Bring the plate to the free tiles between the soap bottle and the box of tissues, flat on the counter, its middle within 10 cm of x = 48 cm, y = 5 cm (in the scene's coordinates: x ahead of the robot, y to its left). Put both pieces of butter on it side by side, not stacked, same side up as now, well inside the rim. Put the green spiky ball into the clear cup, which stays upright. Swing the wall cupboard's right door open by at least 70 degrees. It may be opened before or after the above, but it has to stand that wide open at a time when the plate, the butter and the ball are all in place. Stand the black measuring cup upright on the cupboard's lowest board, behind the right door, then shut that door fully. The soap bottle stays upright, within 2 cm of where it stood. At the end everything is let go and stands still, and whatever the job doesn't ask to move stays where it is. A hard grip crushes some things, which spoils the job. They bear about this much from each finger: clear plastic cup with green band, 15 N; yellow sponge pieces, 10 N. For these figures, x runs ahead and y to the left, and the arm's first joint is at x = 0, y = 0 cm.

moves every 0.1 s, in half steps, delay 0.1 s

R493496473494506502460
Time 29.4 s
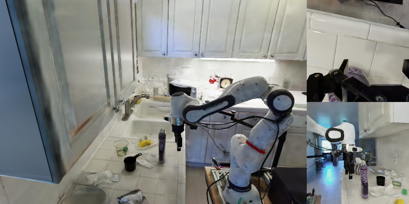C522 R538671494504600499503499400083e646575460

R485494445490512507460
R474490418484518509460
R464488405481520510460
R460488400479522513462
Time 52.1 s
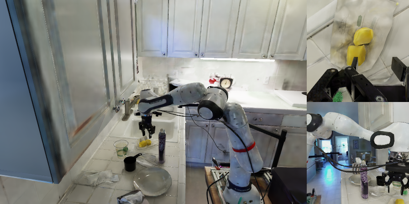C522 R488683545501600494576495435055e576587473

R455500513513490501500
R455500513513490501500
R460500513512492502500
R463498511512494502500
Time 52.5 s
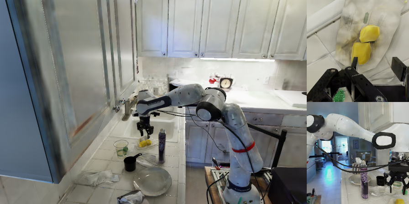C522 R485683545501600496578497438055e574588473

R470498511510496502500
R474496511510496502500
R475496508509496501500
R475494508509498501500
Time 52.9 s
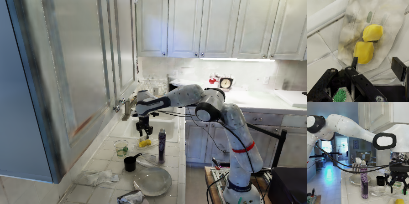C522 R484684546501600497579498439055e573589473

R479496507507498501500
R484498504
R493500503
hold
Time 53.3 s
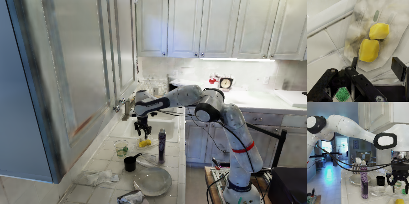C522 R481683546500600500581500441055e572589473

hold
hold
hold
hold
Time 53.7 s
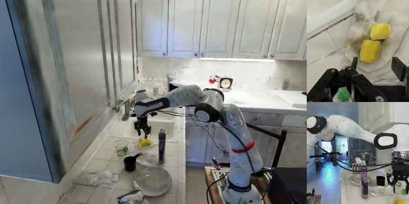C522 R481683547500600501580500440055e572589473

hold
R501514497500508500500
R502528495500518500500
R502548495500522500500
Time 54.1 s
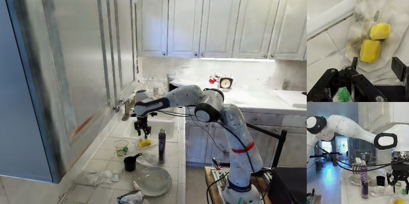C522 R481684547500600501578500437055e571590473

R505564491498522501500
R504568490498516501500
R504566490496510502500
R502556488497506503500
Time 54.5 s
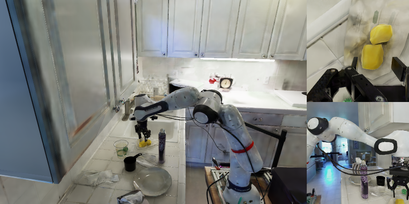C522 R481691547502600502572500431055e570591473

R501548491495504504500
R501536491495504504500
R501530491495502504500
R501522493495502504500
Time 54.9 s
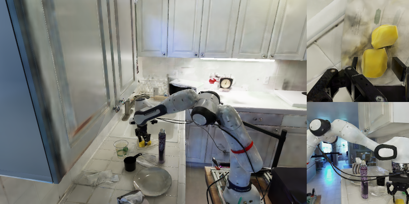C522 R481698547502600503571500430055e567593474

R502518490495502504500
R502512490495502504485
R502508490495502504485
R501506491495500504488
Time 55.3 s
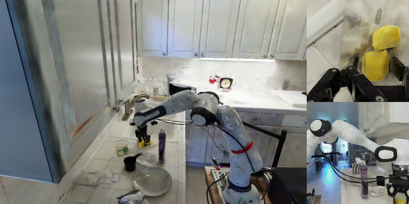C522 R481700547503600502571500430047e567594474

R501506491495500504500
R503506492
R503504492
R504502494
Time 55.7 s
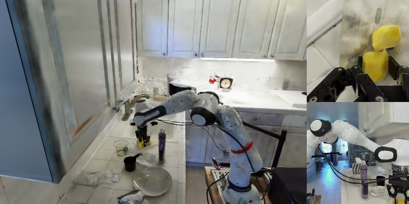C522 R481701546501600501570500429039e567594474

R504500494
R505498496
R505498496
R505498496
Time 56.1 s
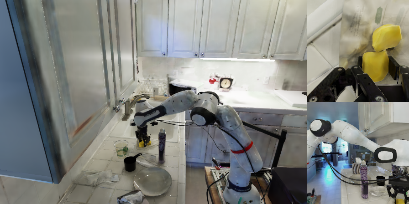C522 R481701546501600501571500430039e567594474

R503492497
R503486497
R501472497
R501460497
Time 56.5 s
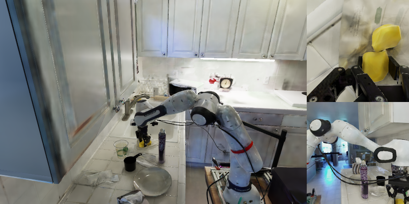C522 R481701546500600500571500430039e567593474

R501442497
R504428498
R504418500
R506414504
